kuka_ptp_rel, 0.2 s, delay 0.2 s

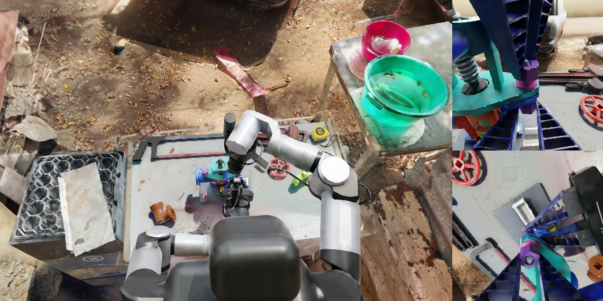R joints -96 -36 71 -72 -91 85 90, 440 -33 191, -1 1 -100, -86 52 1, 24. L joints -45 16 -82 -99 -43 90 -5, 430 -32 138, 98 -7 -18, -7 -100 0, 25. Camera 18 17 1204, 44 -1 -90, -6 -100 -2

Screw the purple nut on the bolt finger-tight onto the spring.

R: PTP_REL {A1 0.21, A2 -0.32, A3 0.12, A4 -0.59, A5 0.03, A6 -0.15, A7 0.22}
R: GRIP(38.8)
L: GRIP(9.8)
